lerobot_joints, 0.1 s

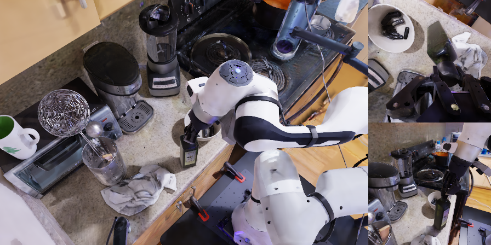R joints 47 -80 -49 -165 -52 106 11, 324 -8 254, 26 11 -96, -41 91 0, 37. Camera 65 303 1013, 34 -37 -86, -73 -68 1
{"j1.pos": 46.6, "j2.pos": -79.6, "j3.pos": -49.4, "j4.pos": -165.3, "j5.pos": -51.9, "j6.pos": 106.4, "j7.pos": 11.2, "grip.pos": 42}

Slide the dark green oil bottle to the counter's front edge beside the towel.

{"j1.pos": 46.6, "j2.pos": -79.6, "j3.pos": -49.4, "j4.pos": -165.3, "j5.pos": -51.8, "j6.pos": 106.4, "j7.pos": 11.2, "grip.pos": 8}
